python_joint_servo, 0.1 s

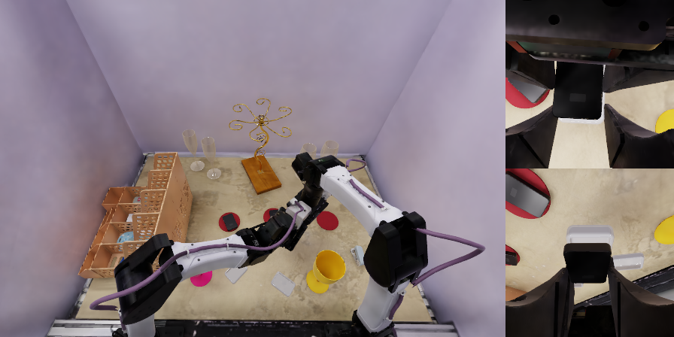R joints 21 107 96 -76 1 69, 315 -152 140, 4 0 -100, -75 -66 -3, 43. L joints -60 109 70 7 -14 -7, 292 -128 111, 61 -60 -52, -70 -71 -1, 49. Camera -54 9 814, 67 -1 -74, -1 -100 0
right.servo_j([0.359, 1.867, 1.672, -1.329, 0.016, 1.206])
right.gripper.move(0.043)
left.servo_j([-1.049, 1.899, 1.228, 0.119, -0.240, -0.124])
left.gripper.move(0.049)

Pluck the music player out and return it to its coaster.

right.servo_j([0.288, 1.919, 1.749, -1.359, 0.012, 1.129])
right.gripper.move(0.033)
left.servo_j([-1.053, 1.867, 1.173, 0.140, -0.240, -0.128])
left.gripper.move(0.037)
